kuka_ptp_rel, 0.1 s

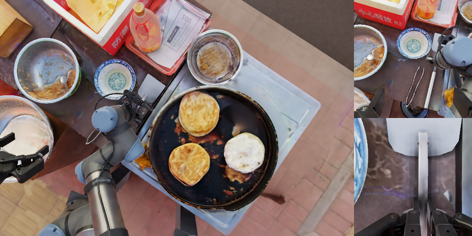R joints -36 -124 -96 -47 82 70, 516 177 15, 14 -4 -99, -29 -96 0, 12. L joints -46 -54 -110 -85 70 40, 375 309 427, 47 -2 -88, 0 -100 2, 88. Camera 557 -31 953, -1 2 -100, 33 -94 -2

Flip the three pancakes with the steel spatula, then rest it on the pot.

R: PTP_REL {A1 0.00, A2 0.19, A3 0.09, A4 -0.24, A5 0.01, A6 0.00}
R: GRIP(0.0)
